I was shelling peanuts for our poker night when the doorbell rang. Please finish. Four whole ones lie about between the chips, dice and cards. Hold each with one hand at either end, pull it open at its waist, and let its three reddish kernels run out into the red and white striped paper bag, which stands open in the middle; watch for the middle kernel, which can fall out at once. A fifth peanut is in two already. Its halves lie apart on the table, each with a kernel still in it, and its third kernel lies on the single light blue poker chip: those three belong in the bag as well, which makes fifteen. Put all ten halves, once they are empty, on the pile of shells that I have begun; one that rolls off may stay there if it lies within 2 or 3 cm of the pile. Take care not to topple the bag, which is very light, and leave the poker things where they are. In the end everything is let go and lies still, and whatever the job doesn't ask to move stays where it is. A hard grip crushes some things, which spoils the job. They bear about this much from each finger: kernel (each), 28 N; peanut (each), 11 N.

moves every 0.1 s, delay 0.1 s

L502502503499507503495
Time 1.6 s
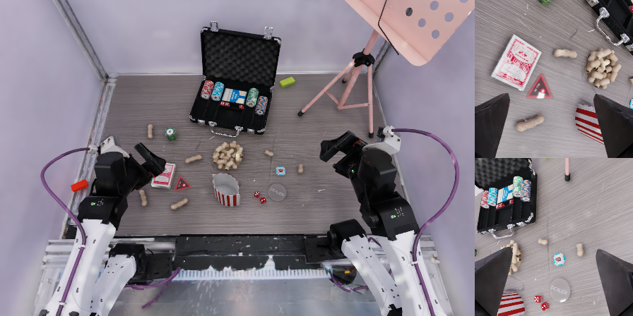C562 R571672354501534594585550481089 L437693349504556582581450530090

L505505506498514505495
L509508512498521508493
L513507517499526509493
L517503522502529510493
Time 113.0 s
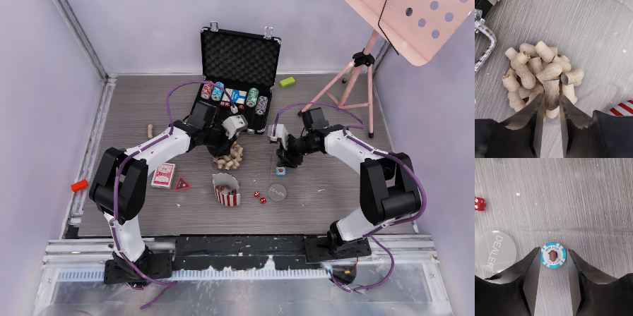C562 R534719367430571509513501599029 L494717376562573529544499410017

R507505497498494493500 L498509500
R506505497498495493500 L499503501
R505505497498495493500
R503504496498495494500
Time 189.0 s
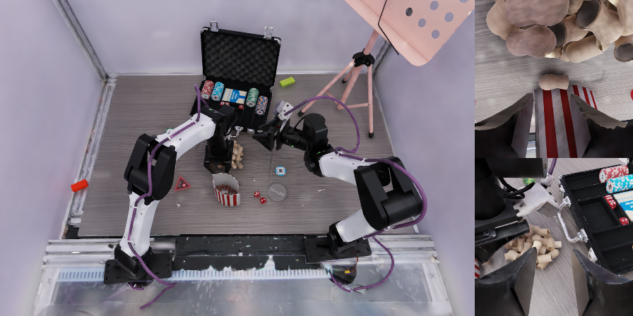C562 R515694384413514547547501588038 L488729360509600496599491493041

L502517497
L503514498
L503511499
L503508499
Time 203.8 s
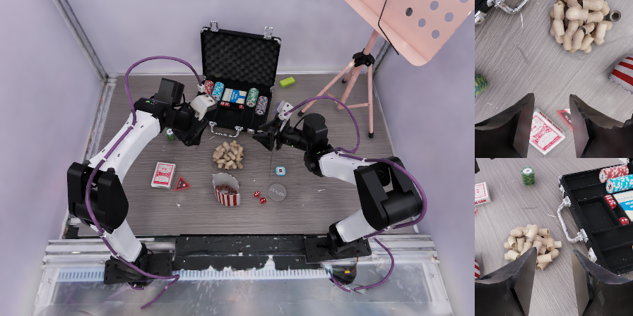C562 R515694384413514547548501588038 L468697377545582536563499422039

hold
hold
hold
hold
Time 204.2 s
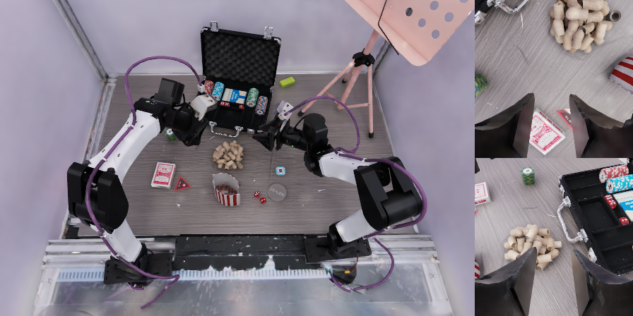C562 R515694384413514547548501588038 L468697377545582536563499422039

hold
hold
hold
hold
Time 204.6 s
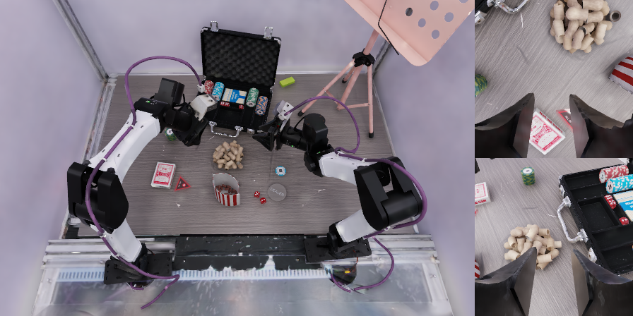C562 R515694384413514547548501588038 L468697377545582536563499422039

done
